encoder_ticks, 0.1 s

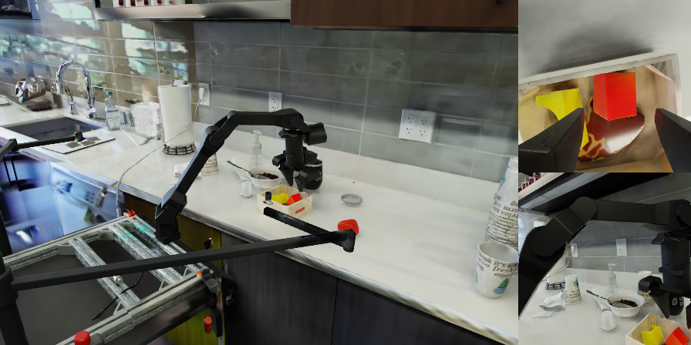R joints -31 124 120 -80 -4 -21, 385 -215 91, 12 1 -99, -16 -99 -3, 47. Camera -508 -985 616, 63 68 -38, 73 -68 0
1699,3460,3418,1135,2005,1805,47

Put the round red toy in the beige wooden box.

1699,3459,3441,1109,2005,1805,86
